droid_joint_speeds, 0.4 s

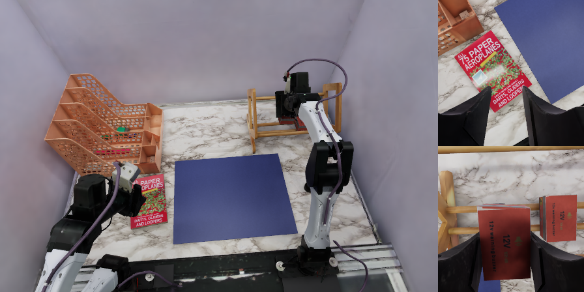R joints -2 123 112 -36 0 -2, 553 -326 149, 68 -2 -74, 0 -100 2, 55. L joints -14 38 46 -44 14 10, 205 227 201, 70 -40 -59, -49 -87 0, 42. Camera -127 -18 934, 56 -2 -83, -7 -100 -2

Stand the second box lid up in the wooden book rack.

[0.00, 0.01, 0.01, -0.01, 0.00, 0.00, 0.49, 0.00, 0.00, 0.00, 0.00, 0.00, 0.00, 0.52]
